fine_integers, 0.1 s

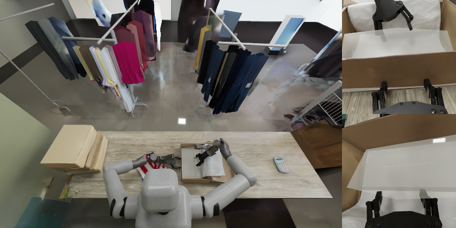R 344 -265 60, -29 65 -70, 94 5 -34, 72. L 337 -118 39, -3 -93 -38, -100 3 0, 72. Camera -49 -28 1214, 63 -1 -78, 0 -100 1
34419,-26550,6035,-17495,-16061,-3141,7240,33676,-11790,3863,14670,-15024,9803,7170

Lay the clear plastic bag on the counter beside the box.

34313,-25914,7006,-18149,-14425,-3131,7194,33676,-11791,3864,14661,-15041,9794,7195
